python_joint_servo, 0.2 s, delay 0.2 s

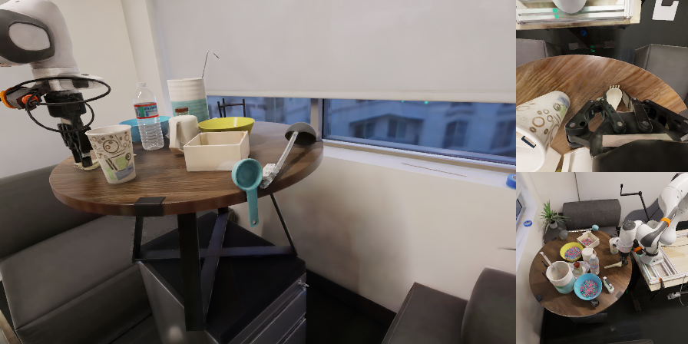R joints 21 -29 2 -154 1 124 24, 337 142 27, 0 0 -100, 2 100 0, 42. Camera 95 -598 223, 73 57 -37, 60 -80 -6
arm.servo_j([0.359, -0.507, 0.037, -2.687, 0.023, 2.170, 0.419])
arm.gripper.move(0.042)

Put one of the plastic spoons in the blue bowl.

arm.servo_j([0.359, -0.507, 0.037, -2.687, 0.023, 2.170, 0.418])
arm.gripper.move(0.000)
